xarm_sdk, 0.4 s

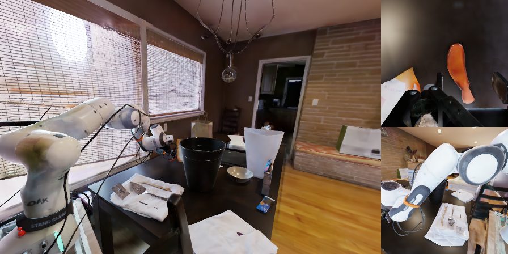R 781 367 29, 52 7 -85, -14 99 0, 66. Camera 8 -625 549, 69 69 -20, 71 -70 3
arm.set_servo_cartesian([781.2, 366.6, 28.7, -180.0, 31.7, -172.0])
arm.set_gripper_position(636)

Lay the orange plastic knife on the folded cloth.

arm.set_servo_cartesian([793.7, 371.0, 10.4, -179.6, 32.9, -171.3])
arm.set_gripper_position(633)
